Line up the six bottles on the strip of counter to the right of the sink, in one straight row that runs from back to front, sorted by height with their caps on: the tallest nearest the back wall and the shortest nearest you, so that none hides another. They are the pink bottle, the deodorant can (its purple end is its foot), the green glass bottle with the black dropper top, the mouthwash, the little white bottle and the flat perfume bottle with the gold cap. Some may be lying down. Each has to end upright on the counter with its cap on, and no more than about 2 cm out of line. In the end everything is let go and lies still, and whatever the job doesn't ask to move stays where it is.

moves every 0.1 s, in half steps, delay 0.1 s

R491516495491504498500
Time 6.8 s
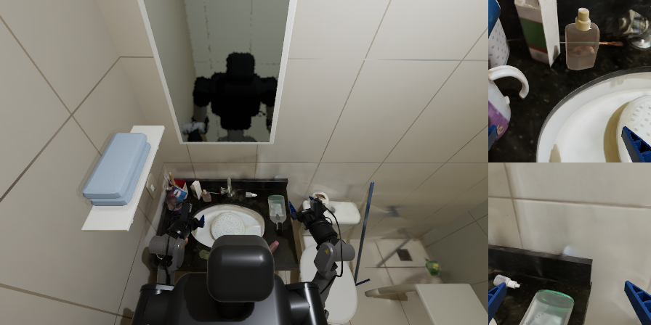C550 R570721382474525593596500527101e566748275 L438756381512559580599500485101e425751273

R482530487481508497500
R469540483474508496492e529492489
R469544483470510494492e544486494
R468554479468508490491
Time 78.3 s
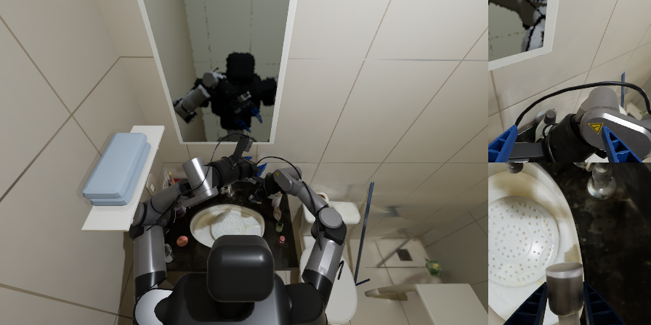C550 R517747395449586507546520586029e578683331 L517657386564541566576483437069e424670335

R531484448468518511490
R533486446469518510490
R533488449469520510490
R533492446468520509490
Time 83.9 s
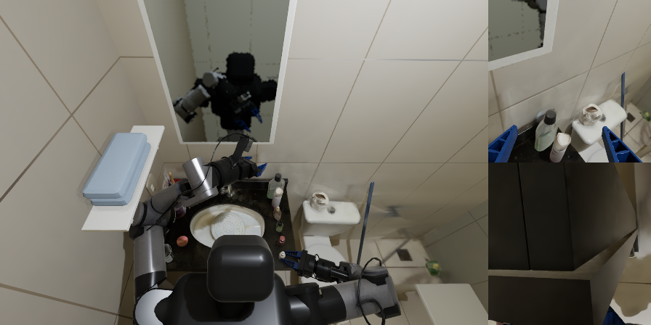C550 R550774333411524538459492409029e612697284 L517657386564541566576483437069e424670335

R497502500
R500504500
R500506500
R500506500
R500500500
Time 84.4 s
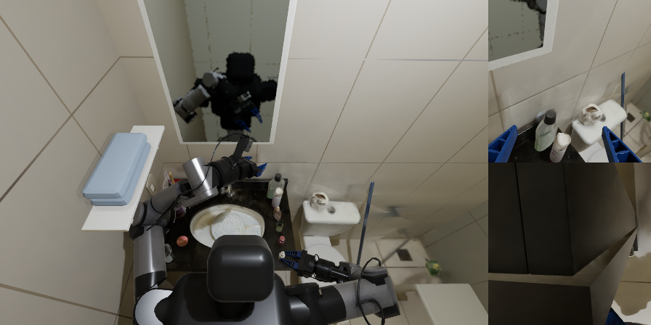C550 R550774334411524538459492409029e612698284 L517657386564541566576483437069e424670335

hold
hold
hold
R500502500500500500524
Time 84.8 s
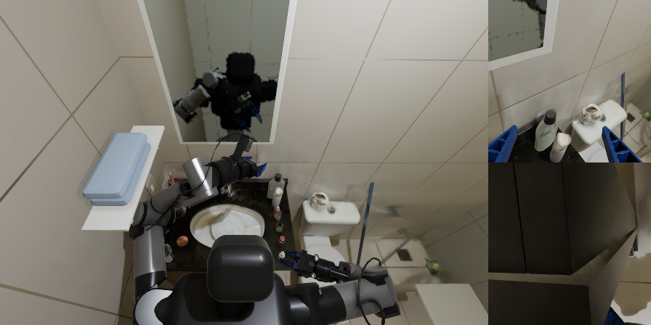C550 R550774333411524538459492409029e612698284 L517657386564541566576483437069e424670335

R500502500500500500524
R500500500500500500519
hold
hold
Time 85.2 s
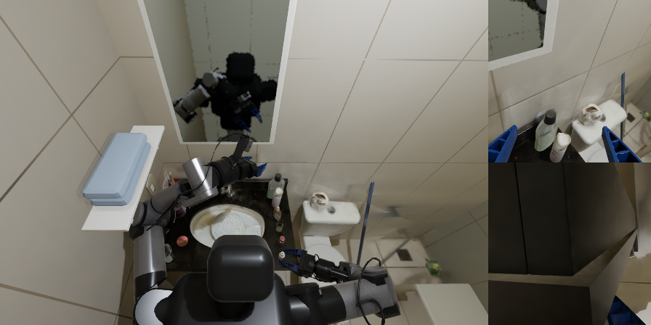C550 R550774333411524538459492409051e612697283 L517657386564541566576483437069e424670335

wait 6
R518494492
R536486484
R553476478500500500518
R560466476500500500518
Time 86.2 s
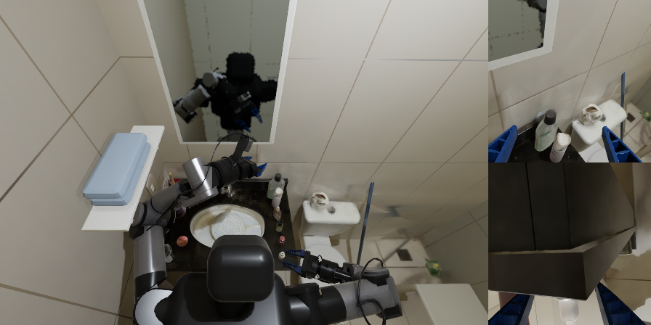C550 R554771331411523538459492409055e613695283 L517657386564541566576483437069e424670335

R558460477499500499530
R551454479499500499522
R528472487500500500511
R508492494
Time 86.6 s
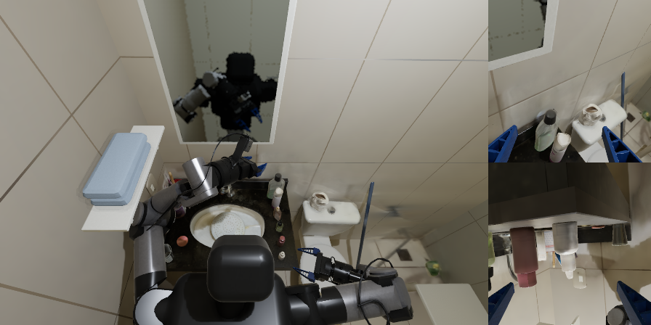C550 R565763327411524538459492409089e614689280 L517657386564541566576483437069e424670335

hold
hold
hold
hold
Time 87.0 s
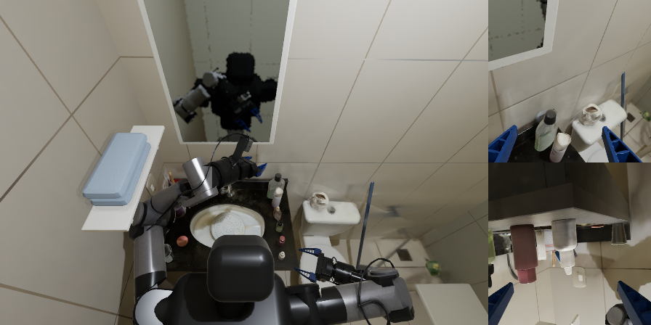C550 R565763327411524538459492409089e615688280 L517657386564541566576483437069e424670335

hold
hold
hold
hold
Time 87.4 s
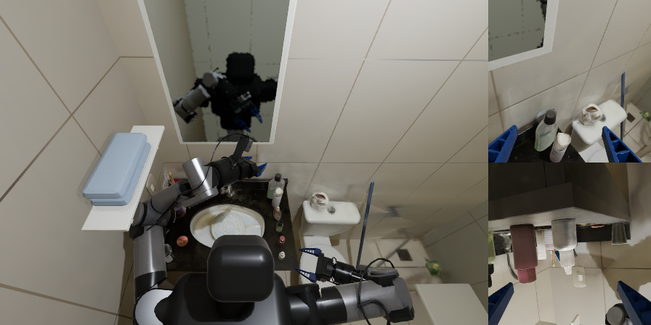C550 R565763327411524538459492409089e615688280 L517657386564541566576483437069e424670335

hold
hold
hold
hold
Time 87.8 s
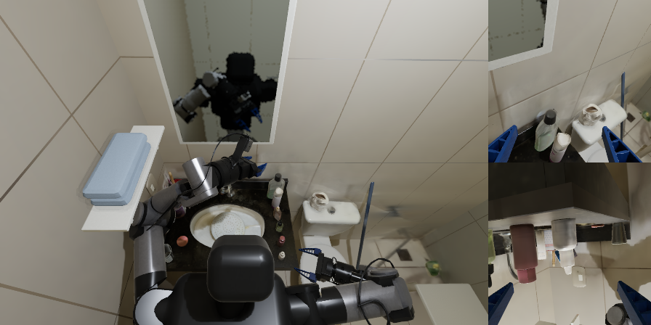C550 R565763327411524538459492409089e615688280 L517657386564541566576483437069e424670335

done
